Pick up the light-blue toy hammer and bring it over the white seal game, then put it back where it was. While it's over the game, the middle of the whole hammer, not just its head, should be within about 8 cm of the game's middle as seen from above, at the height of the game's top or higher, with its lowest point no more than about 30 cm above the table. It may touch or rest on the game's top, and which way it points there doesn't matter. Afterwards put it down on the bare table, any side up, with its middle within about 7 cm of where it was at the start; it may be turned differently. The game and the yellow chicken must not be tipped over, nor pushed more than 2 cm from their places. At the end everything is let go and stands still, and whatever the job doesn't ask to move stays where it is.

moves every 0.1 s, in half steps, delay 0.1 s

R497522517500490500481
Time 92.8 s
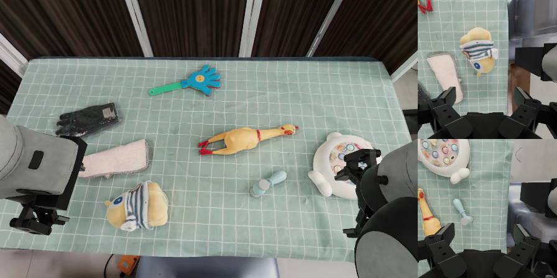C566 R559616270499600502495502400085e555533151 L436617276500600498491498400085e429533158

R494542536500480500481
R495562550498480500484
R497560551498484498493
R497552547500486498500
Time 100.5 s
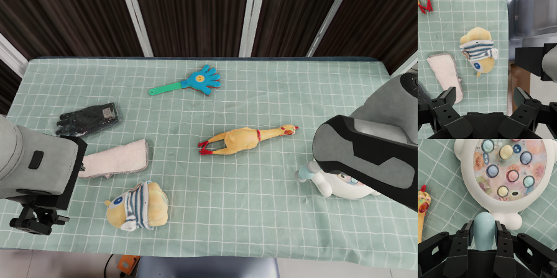C566 R582665308500600500550500414030e562531217 L436617276500600498491498400085e429533158

R574502517
R553502513
R545500512
R550500515
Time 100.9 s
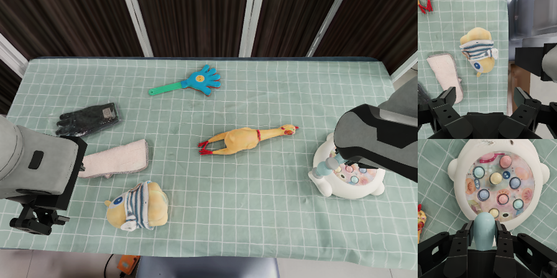C566 R594665311500600500550500414030e565533221 L436617276500600498491498400085e429533158

R572500515
R555502510
R532502510
R526500509
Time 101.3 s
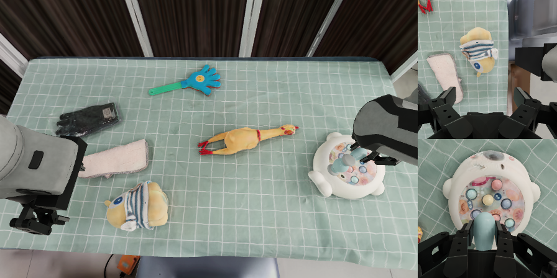C566 R605665313500600500550500414030e567535224 L436617276500600498491498400085e429533158

R534500508
R530500507
R520502507
R511502506
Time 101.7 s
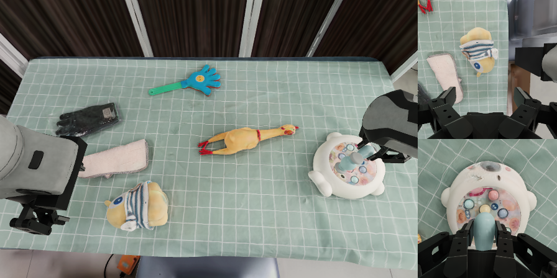C566 R610665314500600500551500414030e569536226 L436617276500600498491498400085e429533158

R515500503
R515500503
R517500503
R517502503
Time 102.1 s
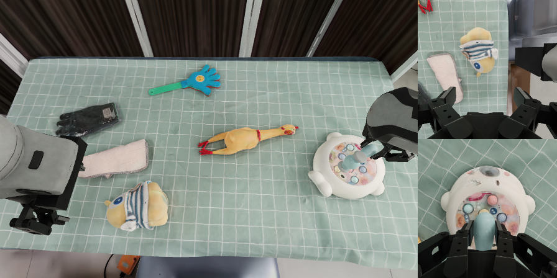C566 R613665315500600500551500414030e570536226 L436617276500600498491498400085e429533158

R511500504
R505500503
hold
hold
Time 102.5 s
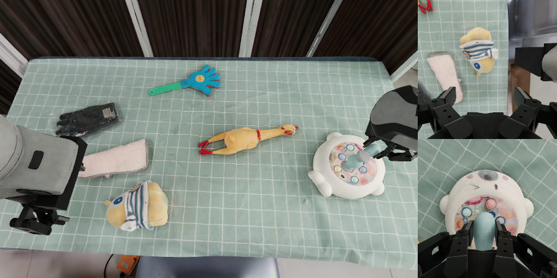C566 R615665315500600500551500414030e570537227 L436617276500600498491498400085e429533158

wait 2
R473500495
R443500490
R422498484
R425498481
R436498481
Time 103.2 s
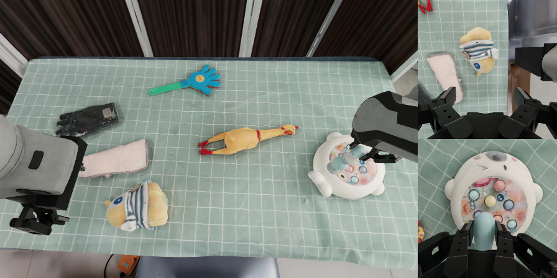C566 R603665313499600499551500414030e567535224 L436617276500600498491498400085e429533158

R459500489
R453498490
R446500485
R425500481
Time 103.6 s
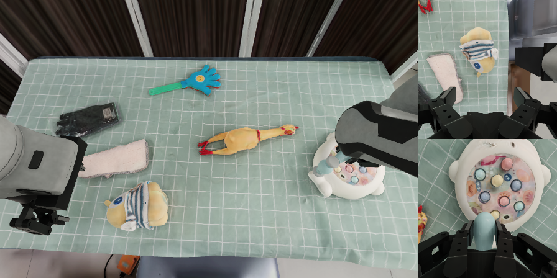C566 R593665311499600499550500414030e564533221 L436617276500600498491498400085e429533158

R449498489
R459498489
R453502486
R425504481
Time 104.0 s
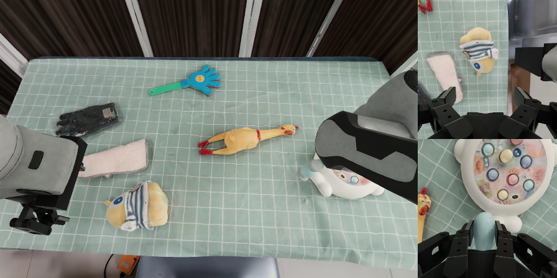C566 R581665309499600499550500414030e561531218 L436617276500600498491498400085e429533158

R447500489
R462510491
R457522490
R432532484
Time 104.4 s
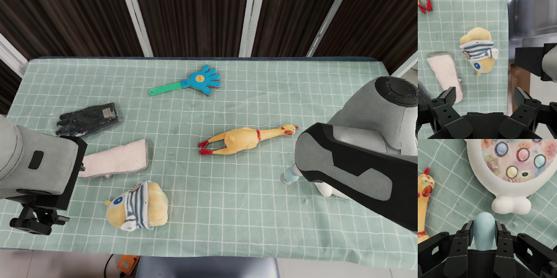C566 R570666306499600499550500414030e559530216 L436617276500600498491498400085e429533158

R451522491
R475530495
R479546496
R464560492
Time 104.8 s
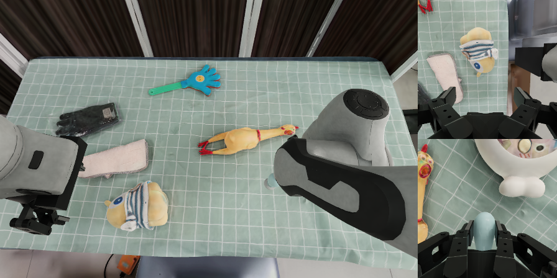C566 R561672304500600499550500414030e557531218 L436617276500600498491498400085e429533158

R469544496
R488528500
R498526500
R496532499
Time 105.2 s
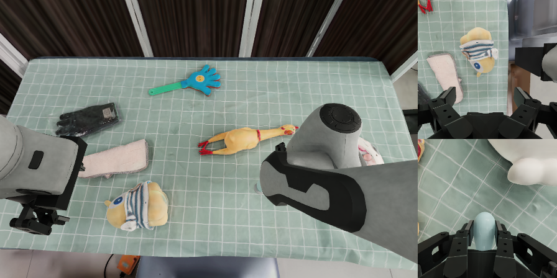C566 R556681303500600499550500414030e556534225 L436617276500600498491498400085e429533158

R494526501
R494516501
R496510501
R498514500
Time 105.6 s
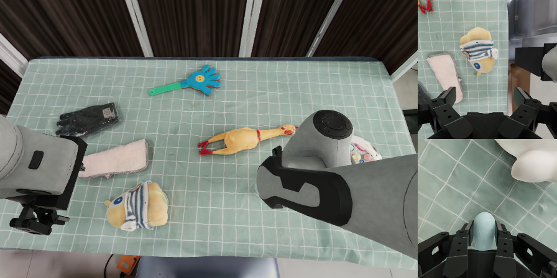C566 R555686303500600499550500414030e555536229 L436617276500600498491498400085e429533158

R498514500
R496516501
R496514503
R498508502
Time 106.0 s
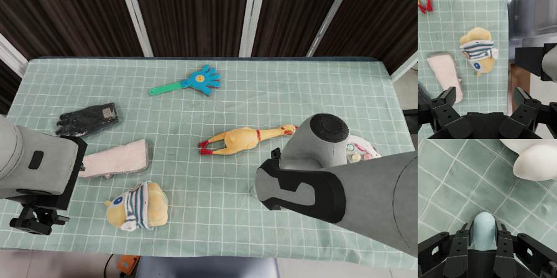C566 R555689303500600499550500414030e555538231 L436617276500600498491498400085e429533158

hold
hold
hold
R500498500500500500536
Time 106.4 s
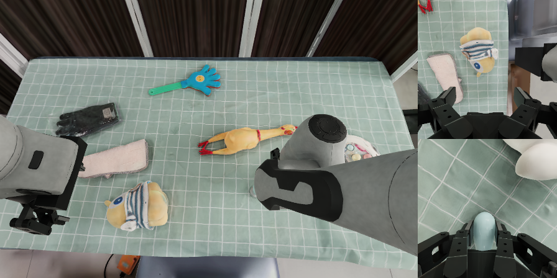C566 R554690303500600499550500414030e555538232 L436617276500600498491498400085e429533158

R500498500500500500536
R500498500500500500536
R500498500500500500529
R500494498500500500520
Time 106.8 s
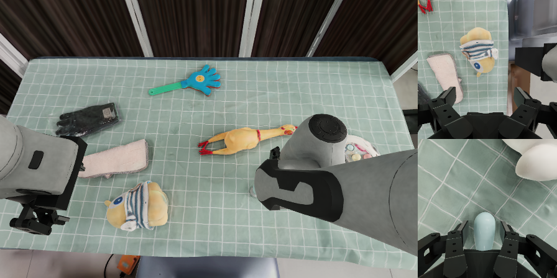C566 R554689303500600500550500414050e555538231 L436617276500600498491498400085e429533158

R500488498500500500512
R500464498
R500442498
R500414498
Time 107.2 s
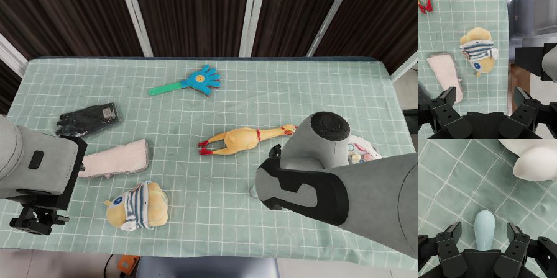C566 R554685303500600500550500414066e555536228 L436617276500600498491498400085e429533158

R500404498
R500406498
R502414498
R502454498
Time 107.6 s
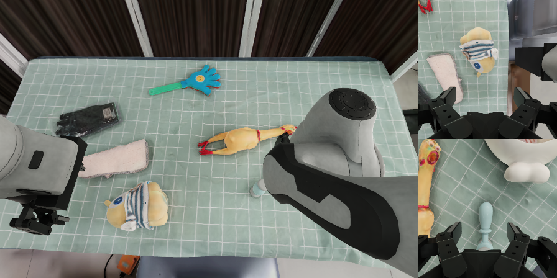C566 R554666303500600500550500414066e556529214 L436617276500600498491498400085e429533158

R500488498
R498512500
R498506502
hold
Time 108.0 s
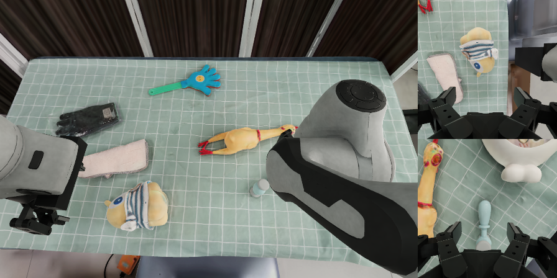C566 R555662303500600500550500414066e556528210 L436617276500600498491498400085e429533158

hold
hold
hold
hold
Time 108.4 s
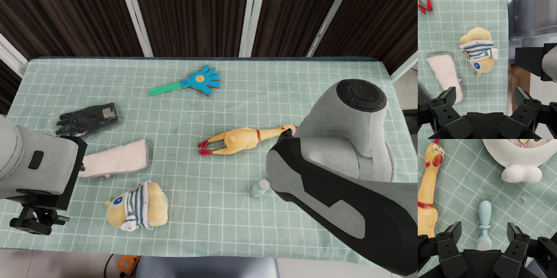C566 R554662303500600500550500414066e556528210 L436617276500600498491498400085e429533158

hold
hold
hold
hold
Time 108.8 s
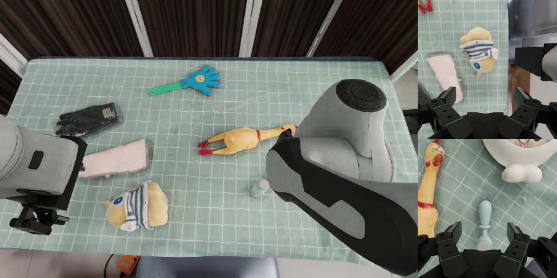C566 R554662303500600500551500414066e556528210 L436617276500600498491498400085e429533158

hold
hold
hold
hold
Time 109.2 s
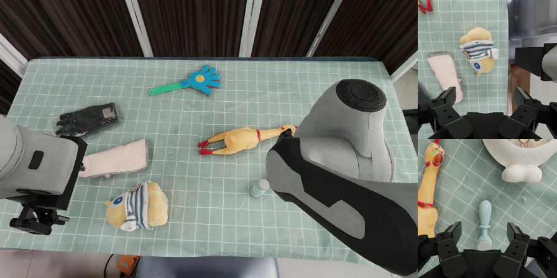C566 R554662303500600500550500414066e556528210 L436617276500600498491498400085e429533158

hold
hold
hold
hold
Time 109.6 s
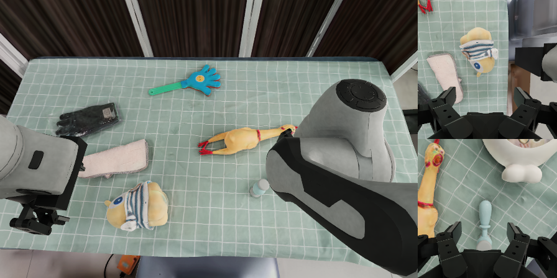C566 R554662303500600500550500414066e556528210 L436617276500600498491498400085e429533158

done
